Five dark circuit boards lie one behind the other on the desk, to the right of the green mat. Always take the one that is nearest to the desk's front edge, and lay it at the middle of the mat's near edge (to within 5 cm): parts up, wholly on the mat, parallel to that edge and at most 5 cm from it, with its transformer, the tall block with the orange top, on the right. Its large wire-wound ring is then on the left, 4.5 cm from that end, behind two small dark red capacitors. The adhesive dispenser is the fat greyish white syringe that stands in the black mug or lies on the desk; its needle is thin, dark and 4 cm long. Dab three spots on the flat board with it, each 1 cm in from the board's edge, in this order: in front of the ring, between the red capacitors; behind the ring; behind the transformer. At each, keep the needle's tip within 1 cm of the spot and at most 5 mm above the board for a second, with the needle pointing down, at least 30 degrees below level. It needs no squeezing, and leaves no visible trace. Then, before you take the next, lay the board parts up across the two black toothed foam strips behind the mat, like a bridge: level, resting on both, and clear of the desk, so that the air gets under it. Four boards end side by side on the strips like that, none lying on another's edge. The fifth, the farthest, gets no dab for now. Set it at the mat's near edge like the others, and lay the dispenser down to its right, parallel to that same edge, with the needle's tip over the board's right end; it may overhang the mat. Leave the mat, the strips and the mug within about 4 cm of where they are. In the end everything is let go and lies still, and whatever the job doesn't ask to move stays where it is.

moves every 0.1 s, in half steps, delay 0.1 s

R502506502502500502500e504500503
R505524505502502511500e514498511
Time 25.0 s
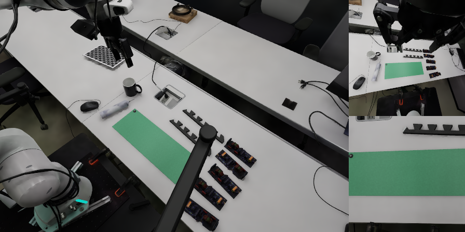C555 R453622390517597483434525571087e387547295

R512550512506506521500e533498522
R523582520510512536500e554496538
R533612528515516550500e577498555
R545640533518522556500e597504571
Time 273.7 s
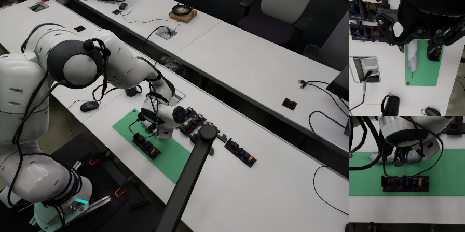C555 R469726392460583538566497575075e433574345

R504500499497496508500
R501498496497496508500
R499496494497496508500
R498496491497496508500
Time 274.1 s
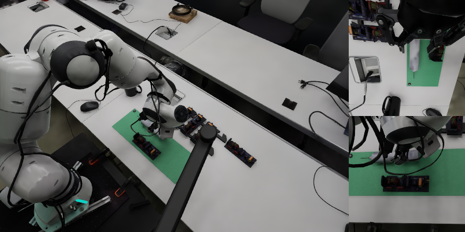C555 R470727393459583538566497575075e434575346

R496496491497496508500
R496496491497496508500
R497496493497498506500
R499498496
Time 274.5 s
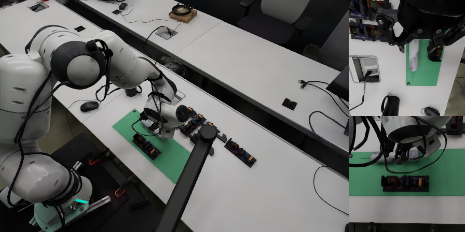C555 R470726392457583537565499576075e434575346

hold
hold
hold
hold
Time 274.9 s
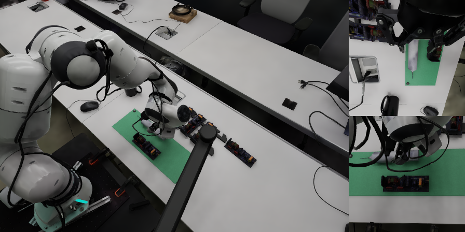C555 R470726392456582536565501576075e434575346

R500520500
R500536500
R502540500
R502544502502498498500
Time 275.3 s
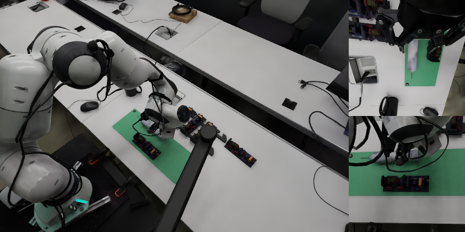C555 R470728391456582535564502577075e434577347

R503542507
R502538511507500497500
R504528513507500497500
R504524513509500498500
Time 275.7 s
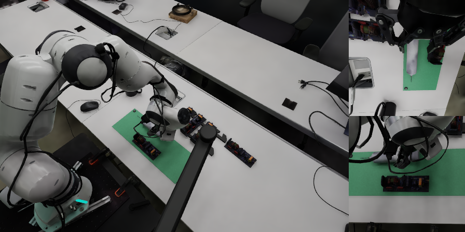C555 R469734391455583533563504577075e436580349

R506522511509500498500
R504522511509502498500
R504520511509502498500
R504518511509502498500
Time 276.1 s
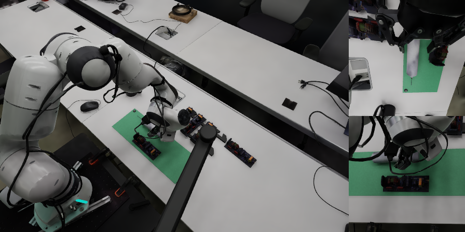C555 R469737391454583533563504578075e437583351

R504518509509502498500
R506514509509502496500
R506510509509502496500
R506506509509502496500
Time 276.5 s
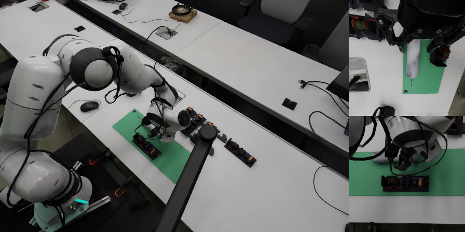C555 R469739391454583533563504578075e437584352

R506504509509502496500
R506502509509502496460
R507502505505502497460
R506502501503502496460
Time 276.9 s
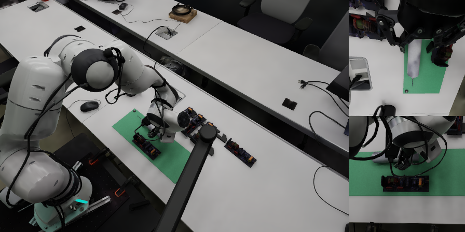C555 R469739392455582535563502578067e438585351

R504500501500502498460
R500500502500500498460
R496500499500500500460
R496500499500500500460
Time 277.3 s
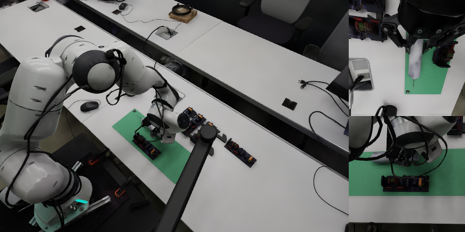C555 R470739392456582536564500577042e439585351

R496500499500500500460
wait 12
R496472499
R496446499
R498414491493500493490
R495382481488500488490
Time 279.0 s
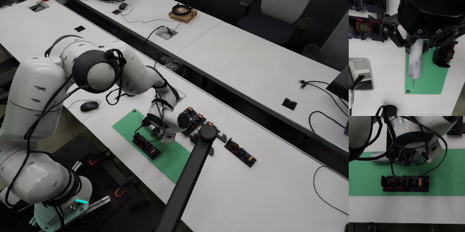C555 R471738392456582536564500577042e438583350

R492370464479502480490
R484368452472502473490
R476380443467504468490
R469394437466504465490
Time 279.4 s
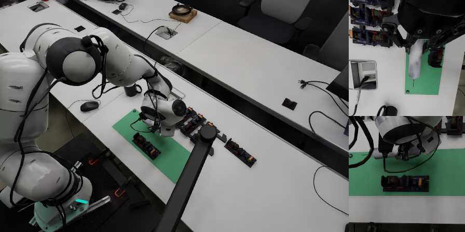C555 R473726389467590528563499578042e429573346

R462402438466504465490
R462408438466504463490
R462412442466504463490
R461414448468506462490
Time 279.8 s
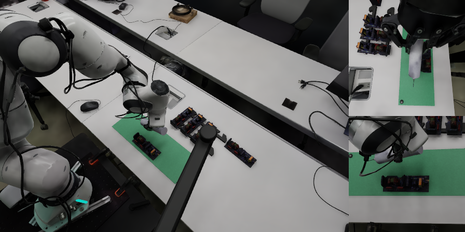C555 R472715381487599509563501578042e415562339

R456418453470506462490
R451424456472506462490
R446432460472508464490
R444438461472508464490
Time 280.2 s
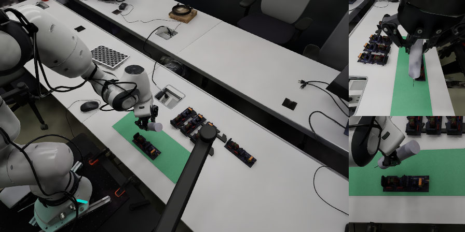C555 R469705375511599490562501578042e404555331

R444446461470508464490
R446450462468510464490
R454454463468510464490
R464454465468508462490
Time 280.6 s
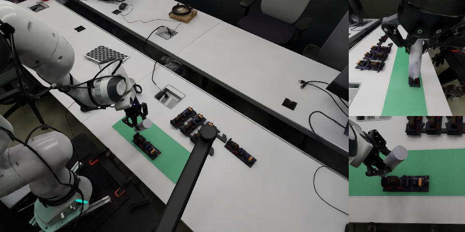C555 R460699371530592475563501578042e400551322

R471456468467508457490
R476456473467506457490
R491460484472504462490
R502462490474504463490
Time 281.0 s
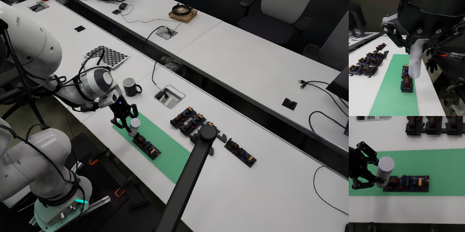C555 R452696366543582461565502576042e397550321

R508464491476504465490
R508466491477506467490
R505466493479506468490
R509468496485504473490
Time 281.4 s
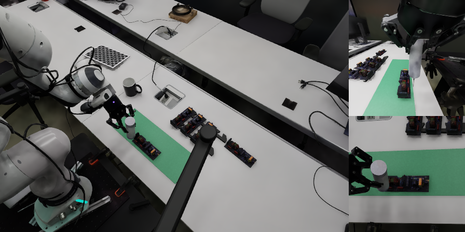C555 R449695364552572454564502576042e389552326

R507468497484504475490
R505468495482506474490e438526529
R501468494483506472490e431530532
R504468499484504475490
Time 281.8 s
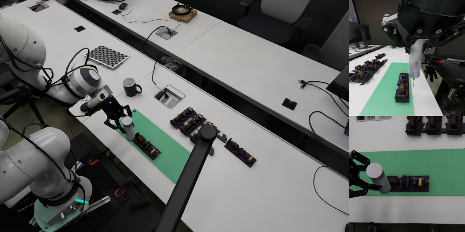C555 R448695363557566450565502576042e383555330

R510468502487504479490
R514468503491504484490
R516466501494506487490
R514466501496506489490
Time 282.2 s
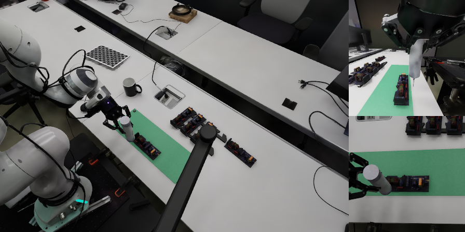C555 R447695363560561448564501577042e376558333

R512466500496506491490
R510470500496504491490
R509478498497504493490
R505486495
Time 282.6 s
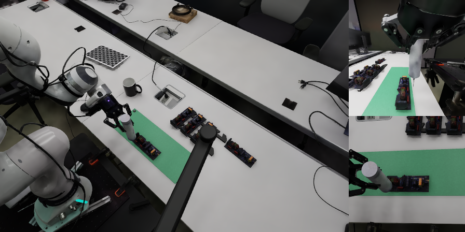C555 R448692364561558446566500575042e376558333

R503494494
R501498496
hold
hold
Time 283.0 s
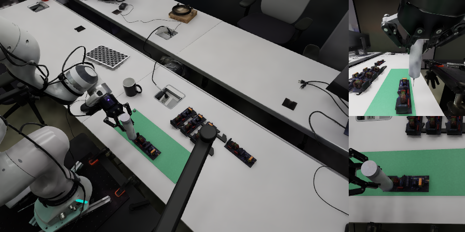C555 R449691364562557445567500575042e376558334

hold
R504514503
R509526508
R512542512498500502490
R515556519
R518562522
R522562524
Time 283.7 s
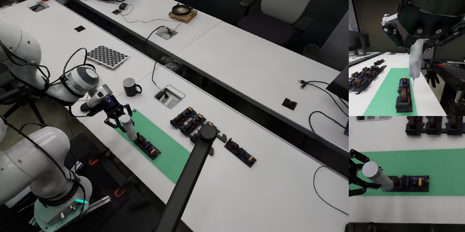C555 R449694364561557445567499574042e374561336

R519550520
R515544517
R512542514
R510542514499498506490
